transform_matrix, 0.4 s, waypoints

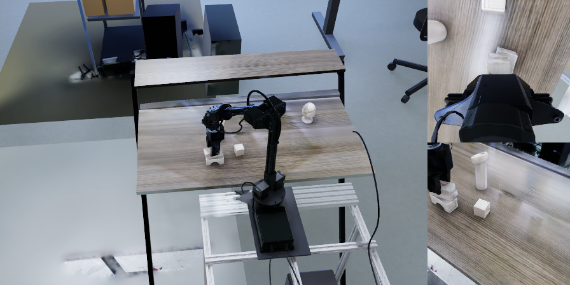R 220 142 61, 1 0 -100, -97 -24 -1, 28. Camera -757 253 1090, 70 -8 -71, -12 -99 0
matrix: 0.236 -0.972 0.006 0.220 -0.972 -0.236 0.002 0.142 0.000 -0.006 -1.000 0.061; gripper: 0.028

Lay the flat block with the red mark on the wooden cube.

matrix: 0.236 -0.972 -0.003 0.223 -0.972 -0.236 -0.005 0.144 0.004 0.004 -1.000 0.087; gripper: 0.018
